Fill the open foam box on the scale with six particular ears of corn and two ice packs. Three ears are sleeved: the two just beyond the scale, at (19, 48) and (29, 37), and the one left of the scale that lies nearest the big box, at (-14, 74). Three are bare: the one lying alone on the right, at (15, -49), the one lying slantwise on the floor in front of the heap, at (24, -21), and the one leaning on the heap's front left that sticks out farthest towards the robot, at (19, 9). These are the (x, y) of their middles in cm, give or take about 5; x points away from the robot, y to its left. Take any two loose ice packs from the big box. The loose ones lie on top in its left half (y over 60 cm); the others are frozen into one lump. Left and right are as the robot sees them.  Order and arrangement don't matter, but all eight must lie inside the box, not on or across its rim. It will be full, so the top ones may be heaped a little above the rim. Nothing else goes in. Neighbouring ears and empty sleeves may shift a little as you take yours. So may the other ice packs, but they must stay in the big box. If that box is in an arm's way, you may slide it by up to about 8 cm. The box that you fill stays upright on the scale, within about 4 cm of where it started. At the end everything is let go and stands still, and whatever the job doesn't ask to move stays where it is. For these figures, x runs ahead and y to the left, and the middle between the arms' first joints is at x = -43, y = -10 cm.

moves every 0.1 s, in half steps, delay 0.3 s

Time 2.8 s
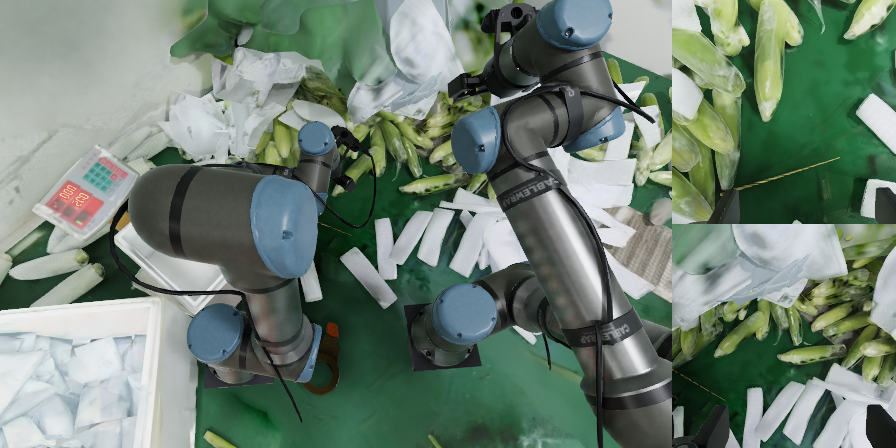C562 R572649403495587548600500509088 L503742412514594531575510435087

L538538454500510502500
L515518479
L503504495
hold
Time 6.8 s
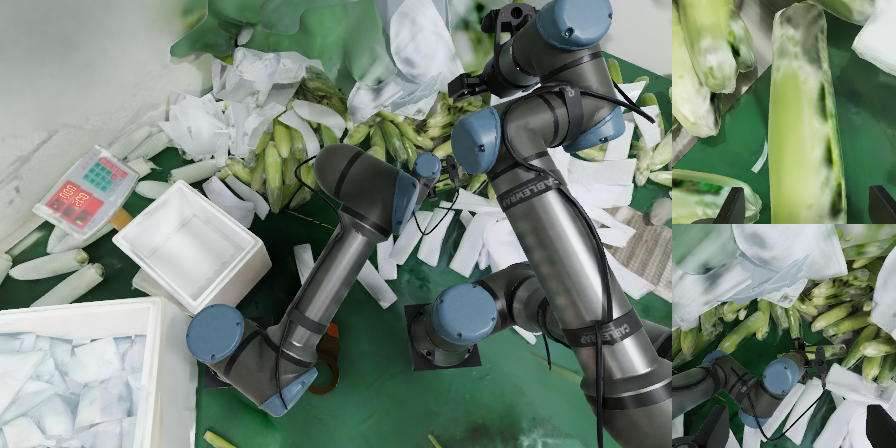C562 R572649403495587548600500509088 L583802451525589538520534408081

L506526508
L508528510
L508530510
L508526510
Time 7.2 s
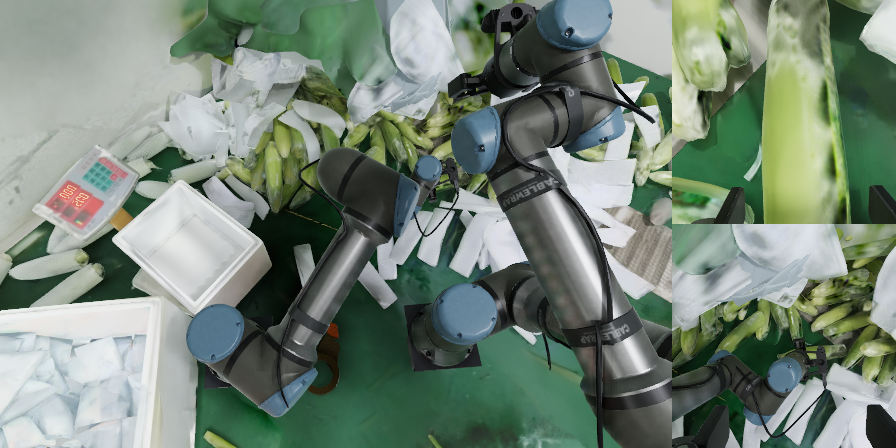C562 R572649403495587548600500509088 L584808453524589538520534408081

L505514505500500502460
L501506502500500502460
L500500500500500500460
L500500500500500500460
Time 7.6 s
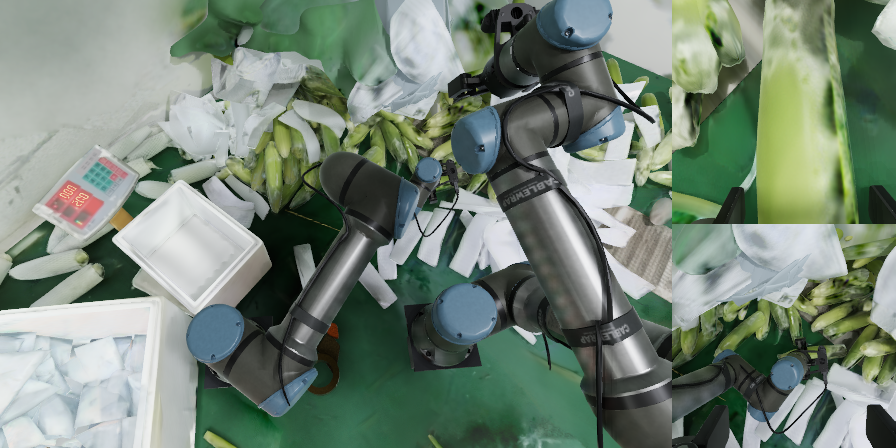C562 R572649403495587548600500509088 L585812455524589538520534408081

L500500498500500500460
L500500500500500500460
L500500500500500500460
hold
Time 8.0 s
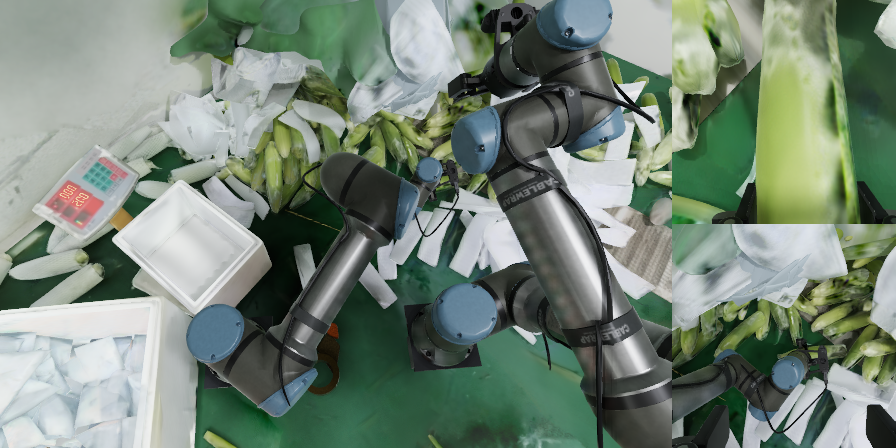C562 R572649403495587548600500509088 L585813455523589538520534408063

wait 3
L486466497
L475430494
L452396484500498500490
L441388480500496498490
L421400462500494498490
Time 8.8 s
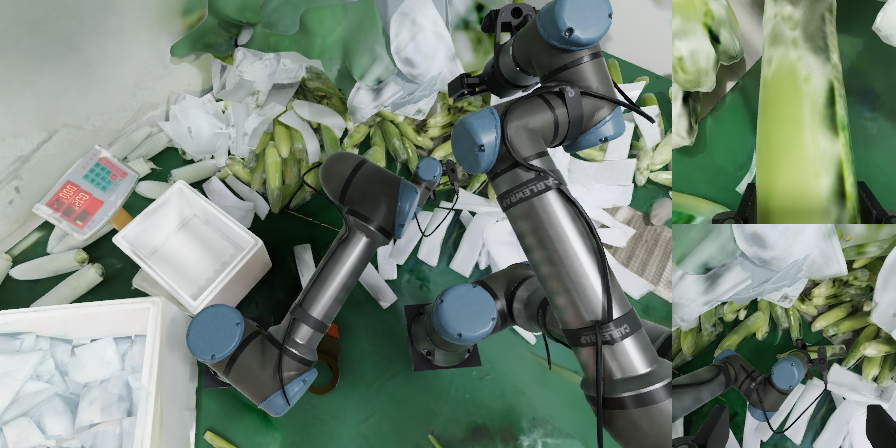C562 R572649403495587548600500509088 L584811454523590538520534408063

L414408455500492498490
L408418447500492498490
L407418449500490498490
L407420449501490496490
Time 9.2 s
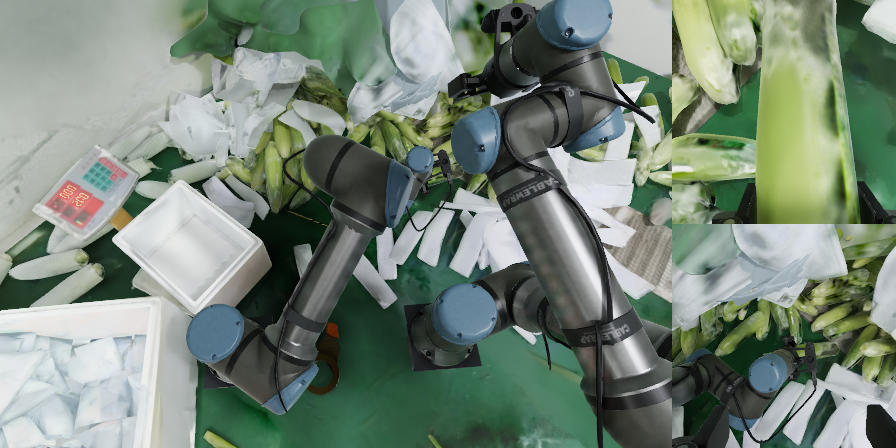C562 R572649403495587548600500509088 L574794450522590538522533408063

L408418447500490498490
L408418447500492498490
L408418447500492498490
L408420447501492496490
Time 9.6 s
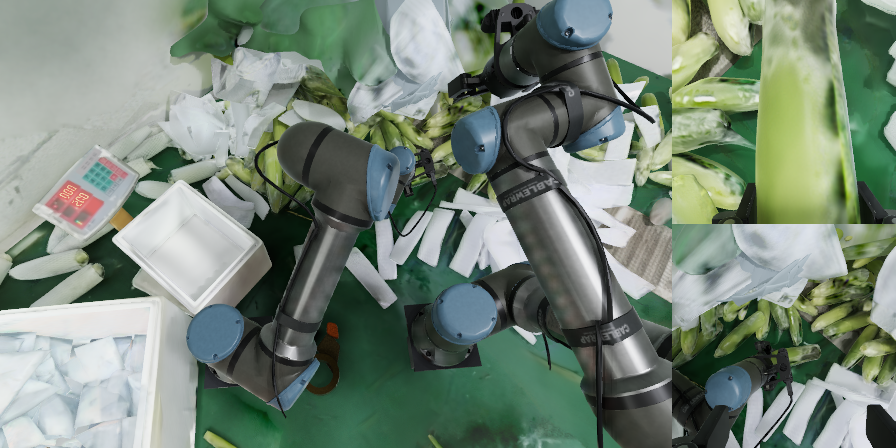C562 R572649403495587548600500509088 L555779439521590539528533410063

L408420447500492498490
L406420446500492498490
L406420446500490498490
L406422446499490498490
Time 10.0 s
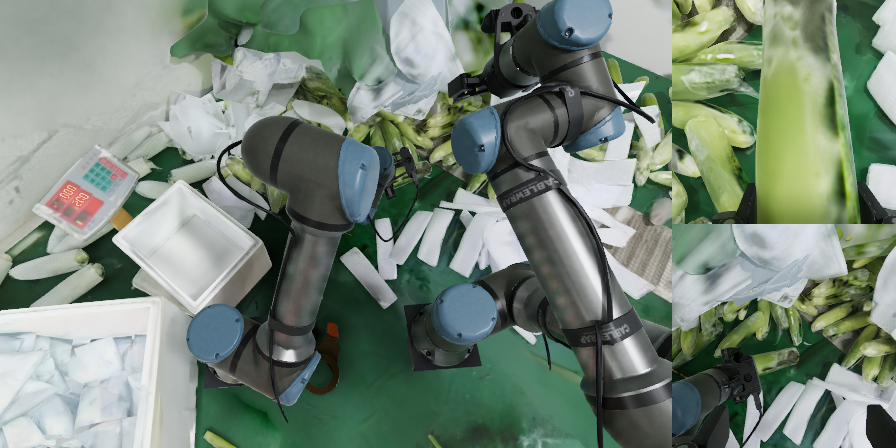C562 R572649403495587548600500509088 L538765429520590540533532411063

L408422447499490498490
L408422447500492498490
L410422445500492498490
L424436455500494498490
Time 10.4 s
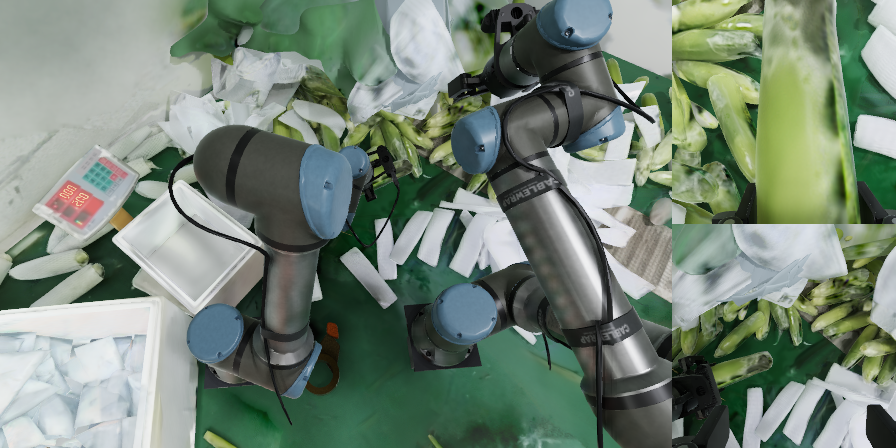C562 R572649403495587548600500509088 L520751419518590540539531413063

L439448465
L467472482
L487486493
hold
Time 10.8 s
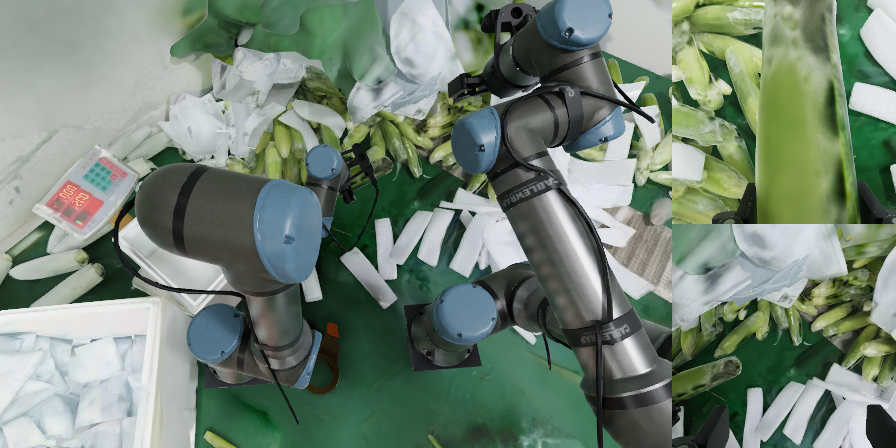C562 R572649403495587548600500509088 L505739410517590541543530415063

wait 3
L485498503500492500490
L443496507498476500490
L381494508496452501490
L321494500492428500490
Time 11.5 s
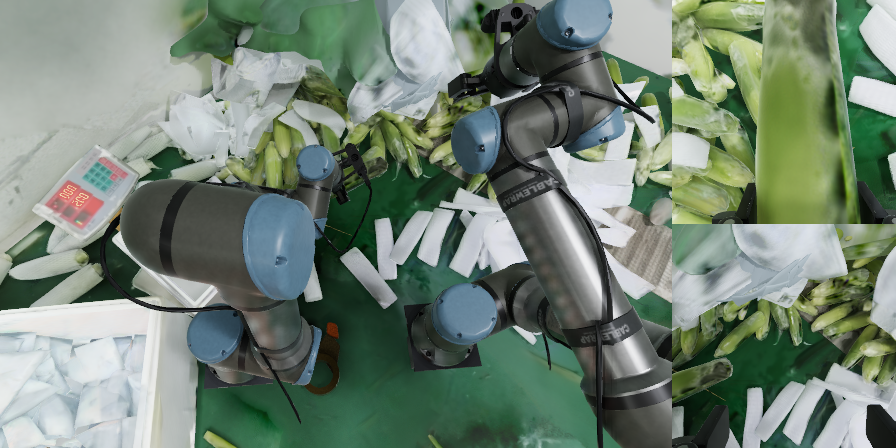C562 R572649403495587548600500509088 L502736408517590541544530415063

L276496481492408500490
L248496454492392500490
L239498423493382502490
L245498389495376503490
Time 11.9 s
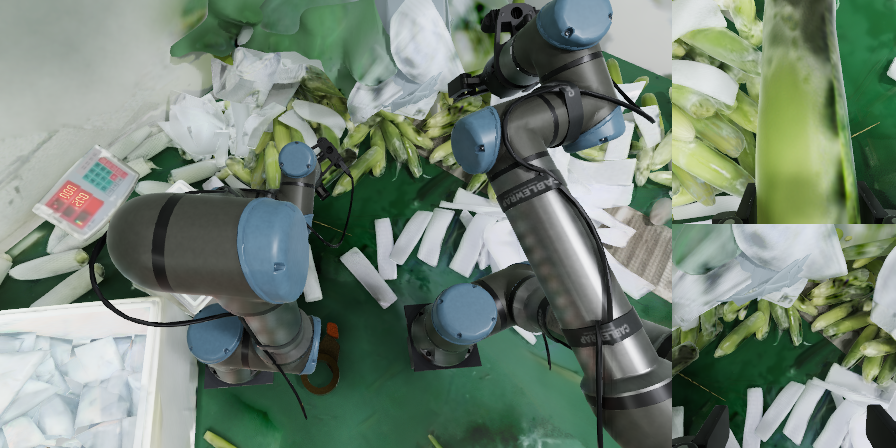C562 R572649403495587548600500509088 L479736409503591541569528433063

L264502359497376505490
L294502339499380506490
L333504332498388508490
L372504340500398508490
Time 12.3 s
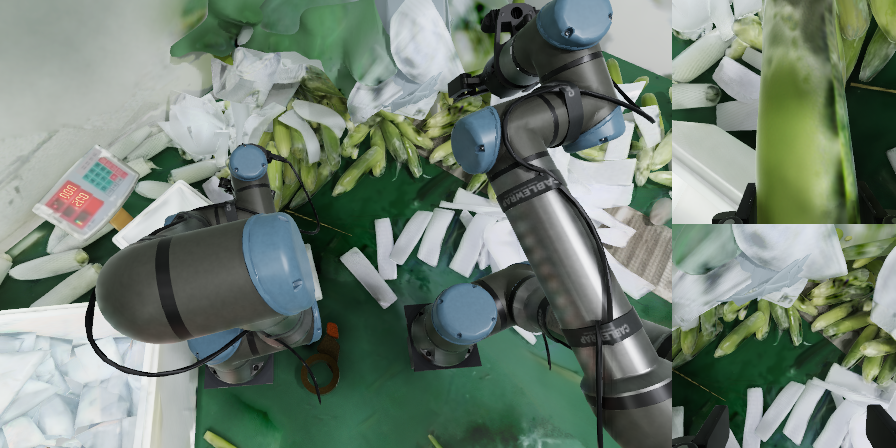C562 R572649403495587548600500509088 L433735394475592529596528496063

L409506357498414510490
L440506389500436508490
L466504428499460506490
L487502468500482502490
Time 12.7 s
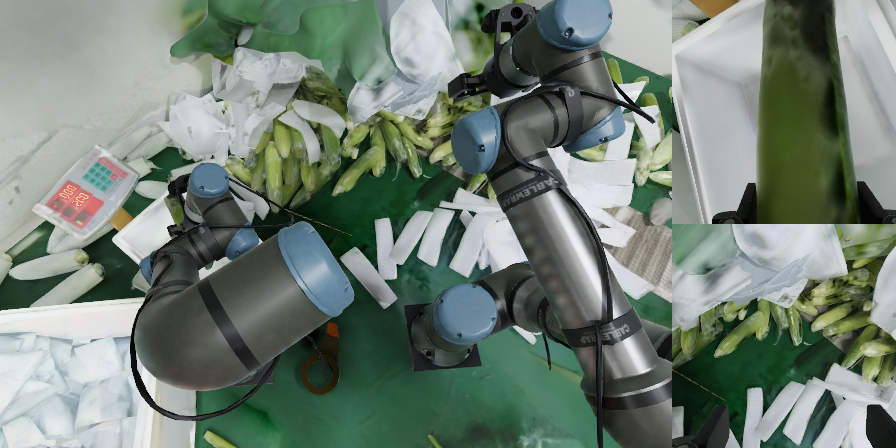C562 R572649403495587548600500509088 L404736365458591504575532558063

L496500491
hold
hold
hold
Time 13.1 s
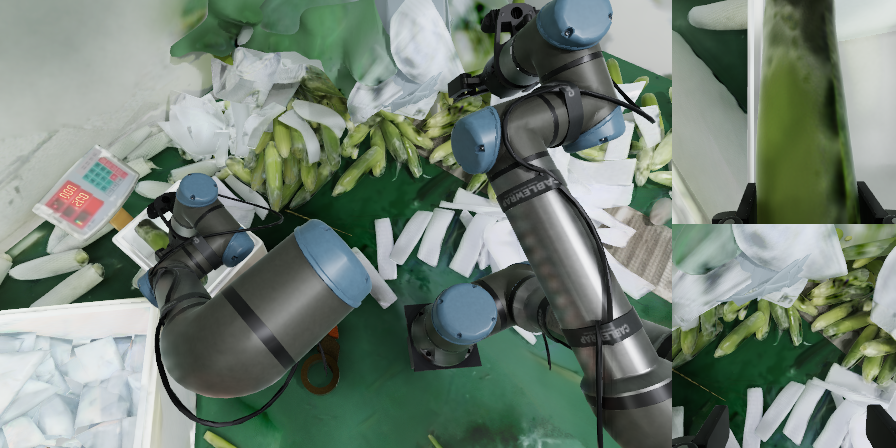C562 R572649403495587548600500509088 L398737353456589493558534574063

hold
L498502501
L494510507
L489522512
L484534517
L479546520
L478558522
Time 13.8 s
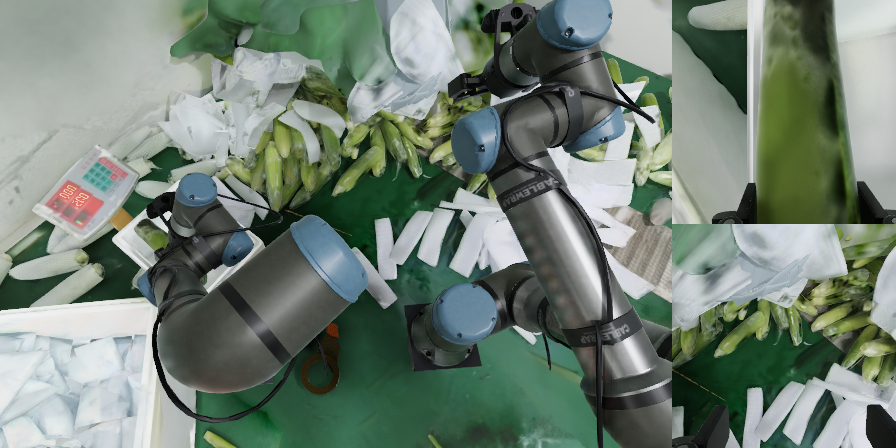C562 R572649403495587548600500509088 L397737353456589493558534574063

L479568520
L482576516
L487580511
L492582506
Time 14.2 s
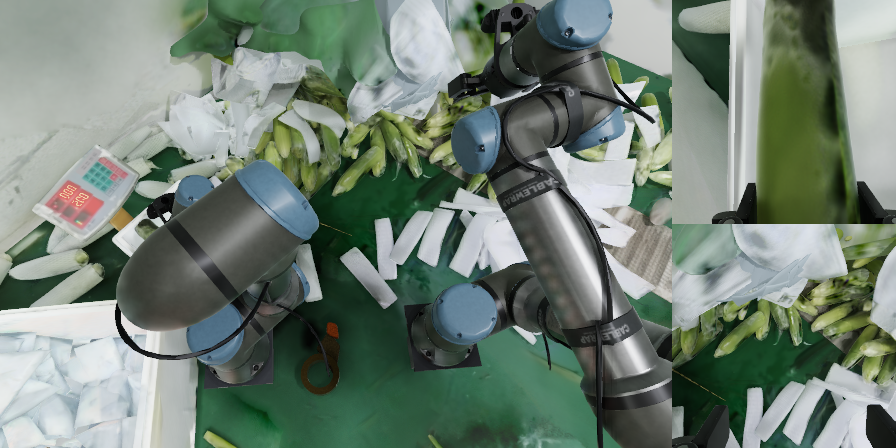C562 R572649403495587548600500509088 L393746357455589493558534574063

L496582501
L501580496
L506576491
L511568488
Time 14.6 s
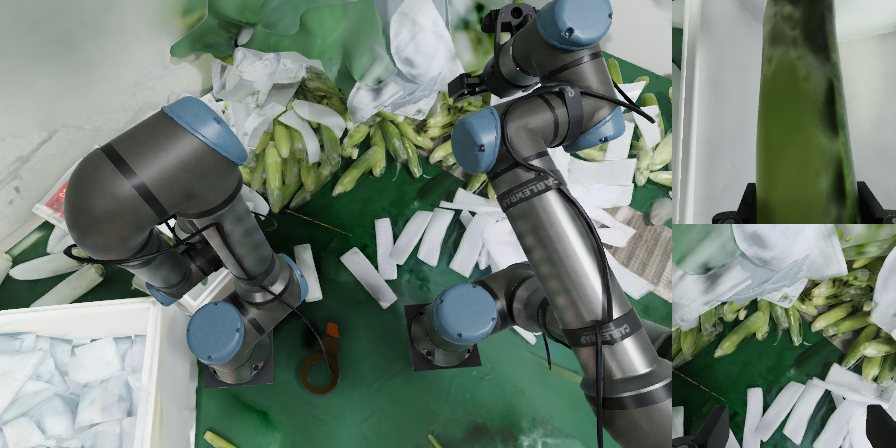C562 R572649403495587548600500509088 L390760360455589493558534574063

L512558486
L512546486
L509534488
L508520492
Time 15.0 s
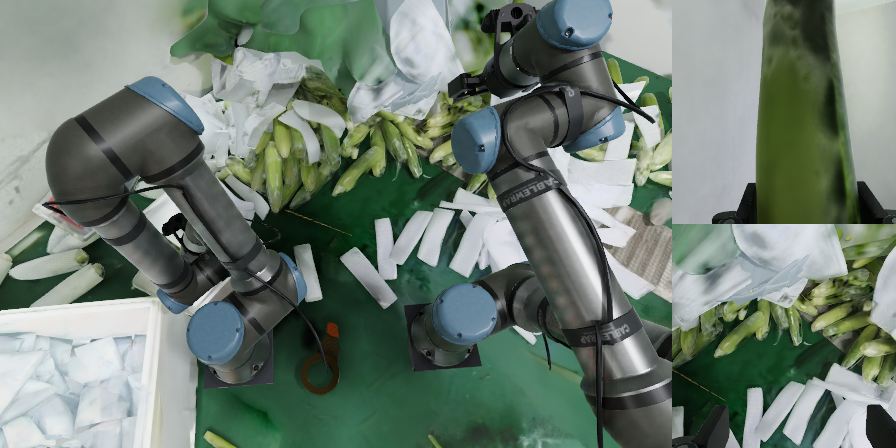C562 R572649403495587548600500509088 L391773359455589493558534574063

L505510495
L503502497
hold
hold
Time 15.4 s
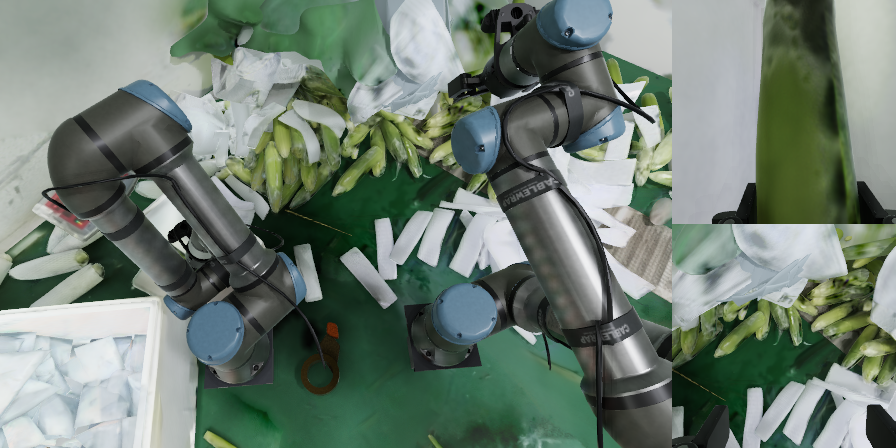C562 R572649403495587548600500509088 L392779357455589493558534574063

hold
L502508499
L502516499
L502514500500500500514
L500506502500500500513
L500498502500500500513
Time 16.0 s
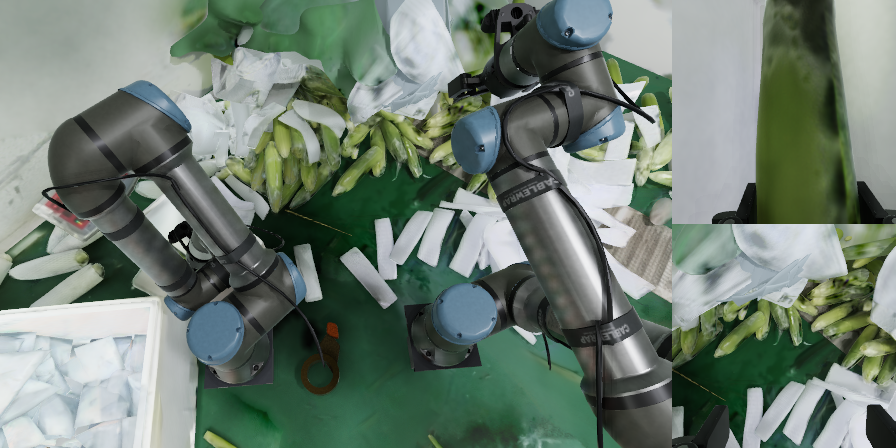C562 R572649403495587548600500509088 L392779357456589493558534574063

L500498500500500500509
L514466503
L530436505
L531400507501502496500
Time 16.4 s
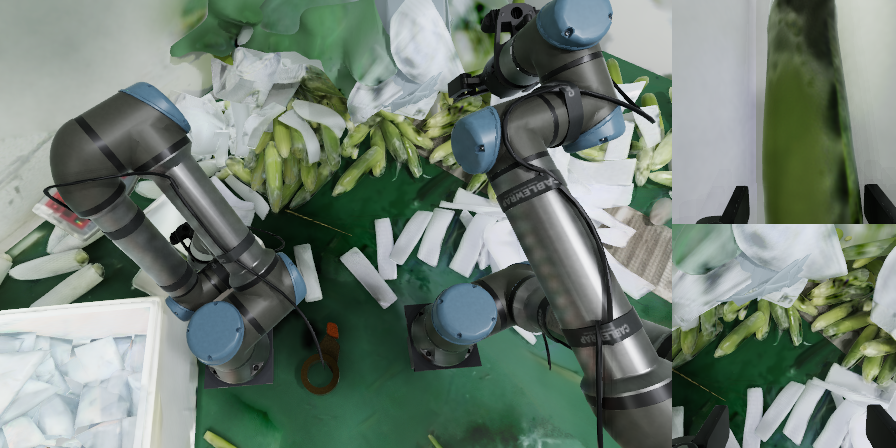C562 R572649403495587548600500509088 L393781357456589493558534574076

L520390509502502490500
L508380510503504486505
L502380511503504486505
L497380512501504486507
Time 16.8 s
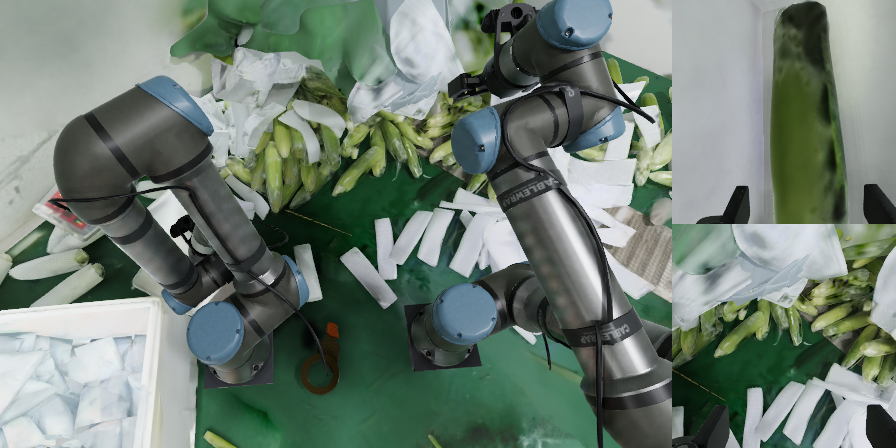C562 R572649403495587548600500509088 L397769358457590493559534573076

L497380512502502484500
L497380512502502484505
L498380510502502484500
L498394510501502486500
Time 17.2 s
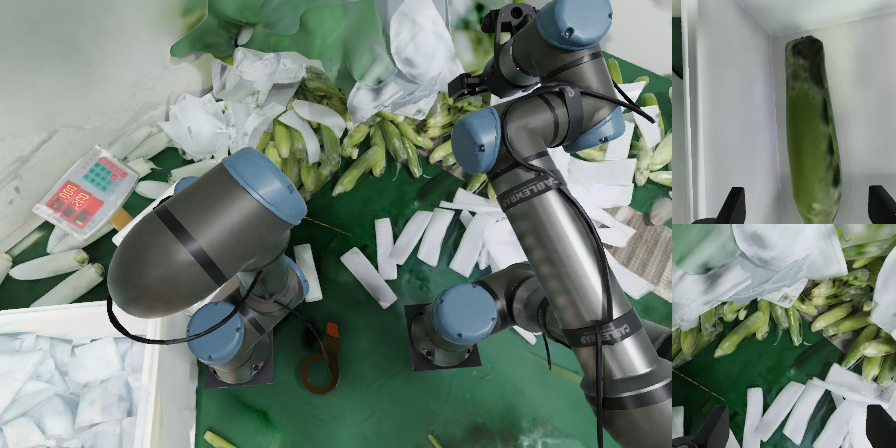C562 R572649403495587548600500509088 L398750359464593495563528573081

L498406508503502488500
L499448506502500492500
L500476502
hold
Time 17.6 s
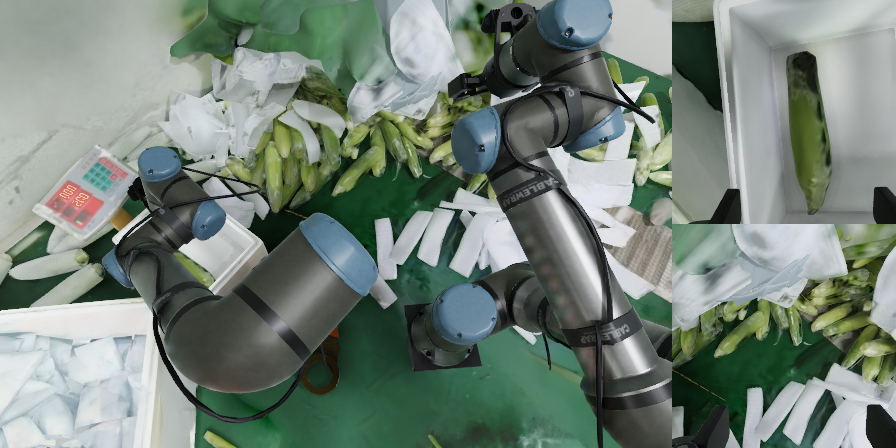C562 R572649403495587548600500509088 L397729361474597496566521572086

hold
hold
L501500504500502502500
L502502517500508502500
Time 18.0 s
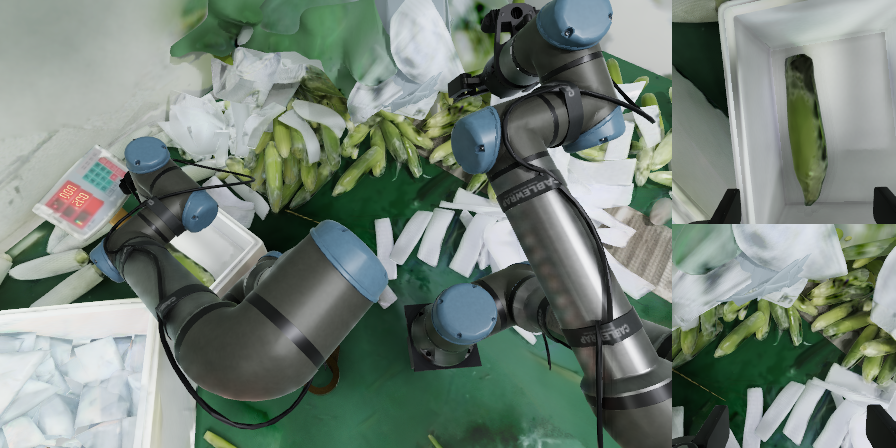C562 R572649403495587548600500509088 L397722362477597497567518572086

L508504537497516503500
L517508558495524503500
L529514577492530506500
L541522594492534508500
L558530609491540510500
L578540620493546511500
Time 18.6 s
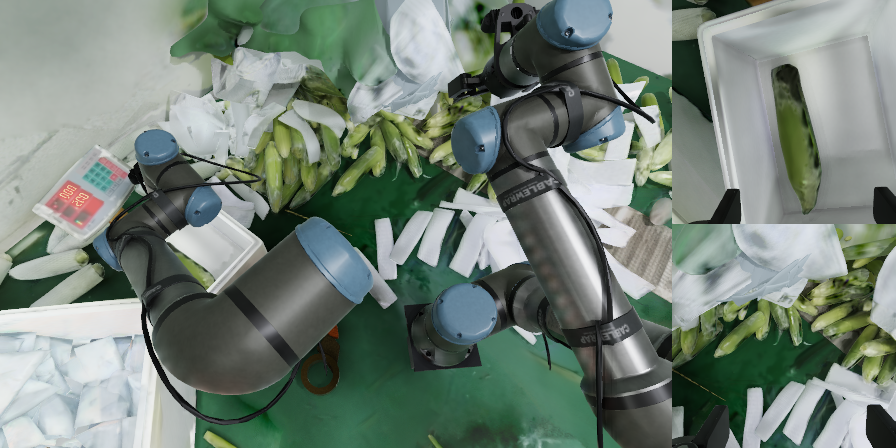C562 R572649403495587548600500509088 L399723369475597498574521564086

L602550625493550513500
L626560627494552515500
L650570620494554515500
L674582608496554516500
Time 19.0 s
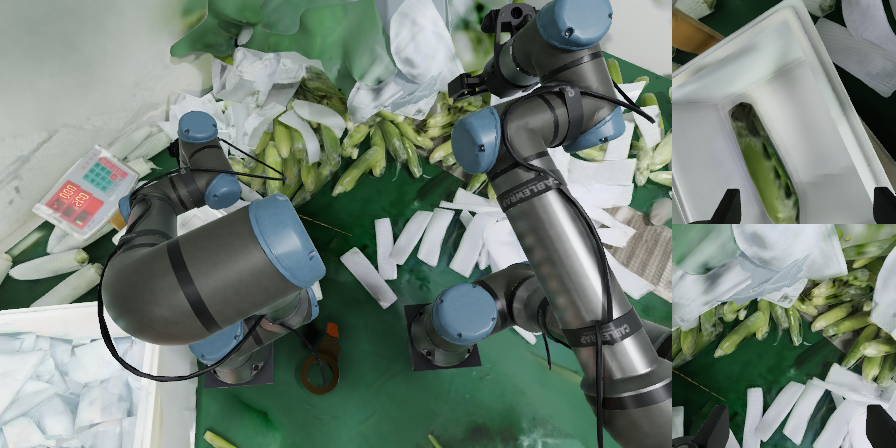C562 R572649403495587548600500509088 L410729389469595500586528542086

L693590588498554516500
L704596566500554516500
L707600539501552515500
L703600518503548515500
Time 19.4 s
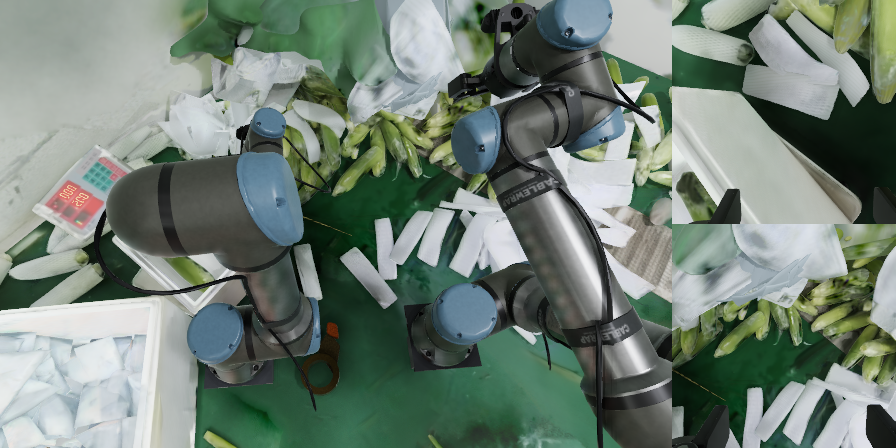C562 R572649403495587548600500509088 L434740408462592508592537514086

L693598495503544513500
L674590478505540512500
L650582468504536509500
L621568465504530507500
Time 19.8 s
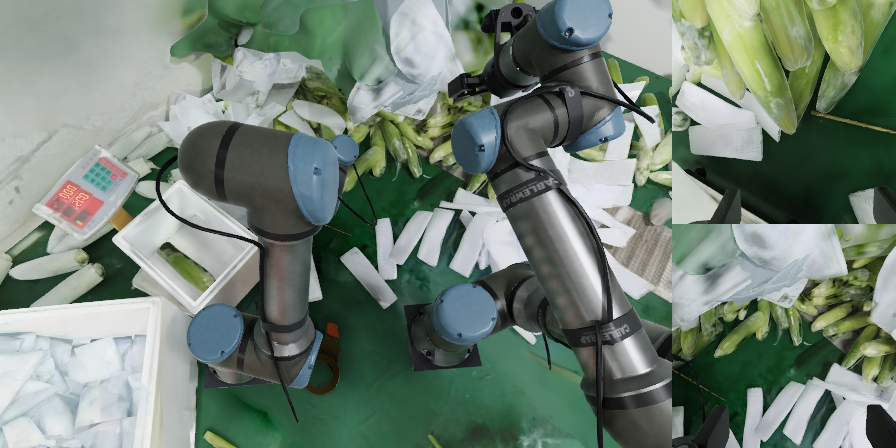C562 R572649403495587548600500509088 L471758417458588522588545485086

L589552470502522507500
L553532478501514504500
L523514491
L505504497
